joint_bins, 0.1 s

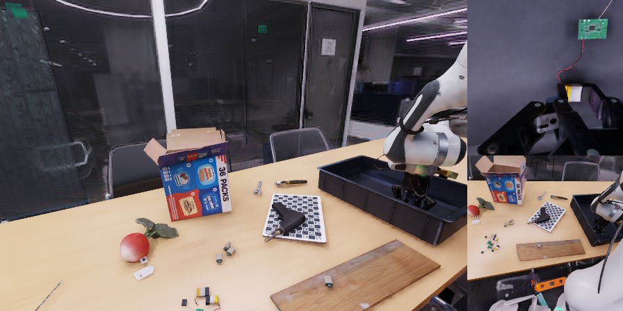R joints -33 31 -9 -121 12 151 -132, 416 -397 28, 0 -1 -100, -98 19 0, 30. Camera 106 480 506, 83 -46 -32, -49 -87 -2

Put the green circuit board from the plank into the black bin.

128 128 128 128 128 128 128 1
